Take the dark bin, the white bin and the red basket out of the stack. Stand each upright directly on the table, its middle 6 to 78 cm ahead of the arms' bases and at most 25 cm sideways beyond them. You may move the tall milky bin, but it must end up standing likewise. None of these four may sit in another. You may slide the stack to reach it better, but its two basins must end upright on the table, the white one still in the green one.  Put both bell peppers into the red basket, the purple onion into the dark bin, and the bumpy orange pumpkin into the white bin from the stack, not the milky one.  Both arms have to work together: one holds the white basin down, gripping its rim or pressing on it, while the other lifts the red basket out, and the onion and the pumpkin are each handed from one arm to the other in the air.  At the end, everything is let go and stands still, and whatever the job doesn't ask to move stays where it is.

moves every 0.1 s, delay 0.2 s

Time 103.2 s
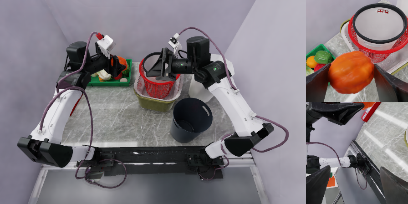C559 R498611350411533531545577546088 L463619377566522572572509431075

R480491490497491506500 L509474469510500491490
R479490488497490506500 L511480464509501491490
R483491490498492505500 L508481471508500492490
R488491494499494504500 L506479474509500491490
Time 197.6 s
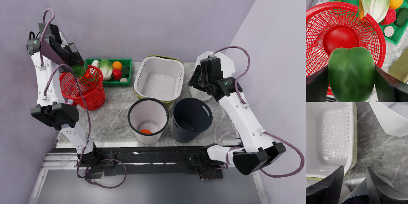C559 R555641365503563578593526476041 L400636385484580558588485545071

L500507497499503497490
hold
L500496500
L501494501
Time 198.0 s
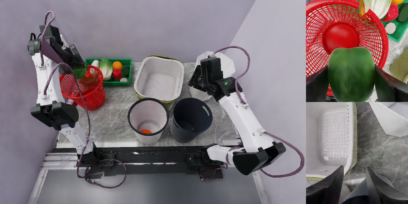C559 R555641365503563578593526476041 L400639384487582555588484545071

L501493501
L500493501
L500494500
L500496500
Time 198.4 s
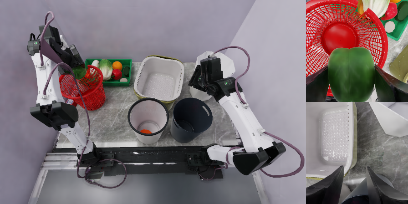C559 R555641365503563578593526476041 L400639384489582556589483543071

L500498500
hold
hold
hold
